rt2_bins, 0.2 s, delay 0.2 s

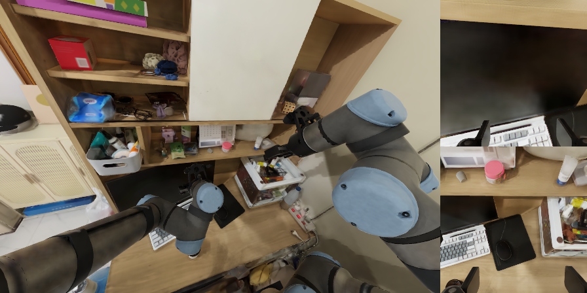R 376 -362 645, 50 1 -87, 1 -100 -1, 87. L 500 -86 384, 70 3 -71, 9 -100 4, 71. Camera 76 0 971, 72 -33 -61, -29 -94 15

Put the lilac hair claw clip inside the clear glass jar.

0 128 128 128 128 128 128 1 131 141 167 129 119 132 50
